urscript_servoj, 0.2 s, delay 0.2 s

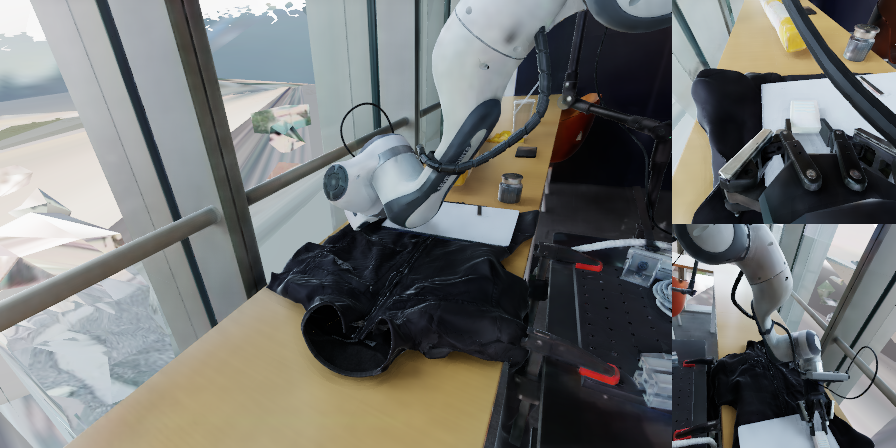R joints 12 60 -15 -81 -52 117 -46, 663 -192 36, -8 -86 -50, -100 10 0, 42. Camera 347 563 407, 55 -72 -44, -82 -56 -10
servoj([0.2141, 1.0517, -0.2695, -1.4150, -0.9045, 2.0403, -0.8100])
rq_move(134)

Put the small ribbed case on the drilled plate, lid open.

servoj([0.2478, 0.8895, -0.2648, -1.5935, -0.9247, 2.0373, -0.7934])
rq_move(249)
